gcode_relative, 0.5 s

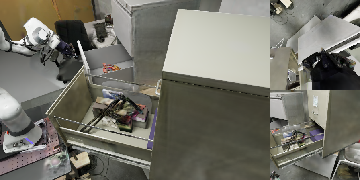R 422 289 330, 56 -6 -83, 51 81 29, 0. Camera 391 -798 1022, 28 64 -71, 91 -41 -1

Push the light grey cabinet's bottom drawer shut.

G91 G1 X24.7 Y-2.2 Z-25.0 A1.4 B0.0 C-0.5 S0.0
